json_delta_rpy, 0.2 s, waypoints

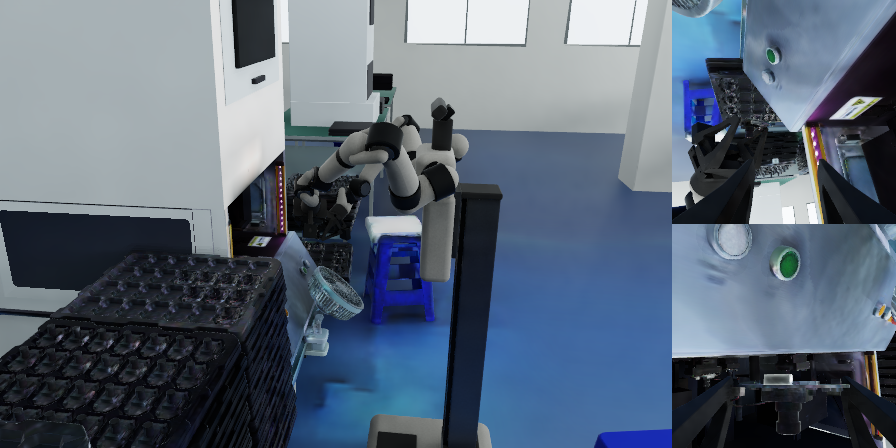R 390 -125 31, 56 62 -55, -72 69 5, 68. L 394 59 141, 24 -56 -80, 96 24 12, 39. Camera 66 1790 782, 13 -93 -34, -99 -13 0

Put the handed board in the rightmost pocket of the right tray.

{"right": {"position": {"x": 0.4, "y": -28.0, "z": -5.2}, "rotation": {"roll": -0.6, "pitch": -0.4, "yaw": -3.9}, "grip": 0.58}, "left": {"position": {"x": -5.5, "y": 7.6, "z": 4.7}, "rotation": {"roll": -0.4, "pitch": 0.5, "yaw": 1.8}, "grip": 0.45}}
